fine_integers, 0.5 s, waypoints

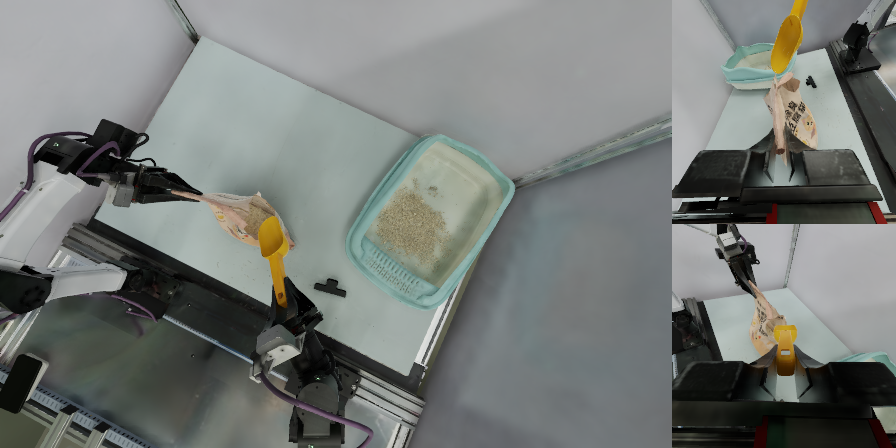R 218 -112 362, 56 83 -8, 82 -53 22, 21. L 295 175 263, 11 -98 -14, -96 -7 -27, 11. Camera 313 -176 907, 11 4 -99, 44 -90 1
21834,-11248,36165,-16516,-11251,-17179,2141,29532,17517,26308,12477,-14825,14015,1137

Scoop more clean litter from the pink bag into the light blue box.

21789,-11269,36367,-16471,-11249,-17231,0,29990,17651,26563,12291,-14988,14257,0
